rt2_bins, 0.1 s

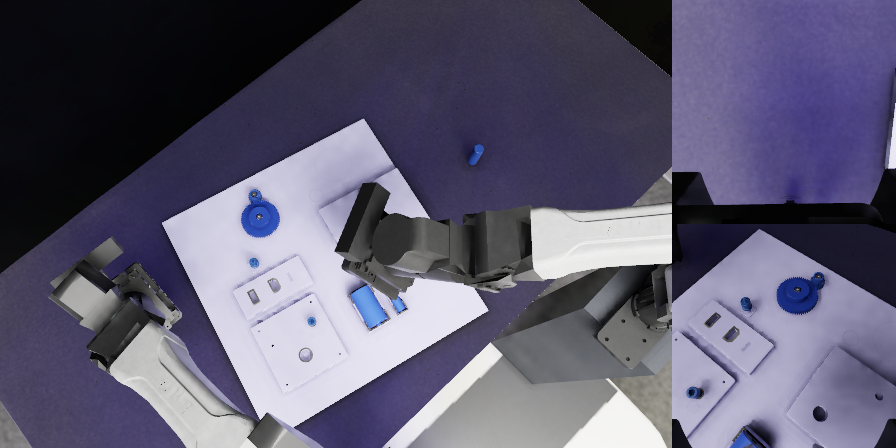R 337 34 96, 61 29 -74, 42 -91 0, 44. L 507 322 21, 45 -2 -89, -4 -100 0, 37. Camera 236 198 880, 22 -20 -95, -68 -73 0

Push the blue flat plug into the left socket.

0 128 107 127 128 128 114 104 128 128 128 128 128 128 127
